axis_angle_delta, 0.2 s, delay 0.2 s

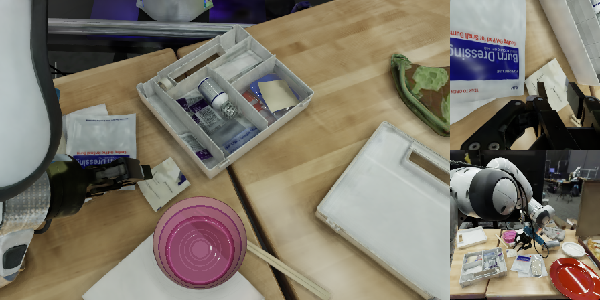R 516 -7 50, -43 51 -75, -4 81 58, 30. Camera 729 113 554, -45 2 -89, 0 100 2

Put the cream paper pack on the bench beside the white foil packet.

position: 1.4 -2.3 3.1; rotation: -0.54 -0.82 0.21 7.5; gripper: 5.4
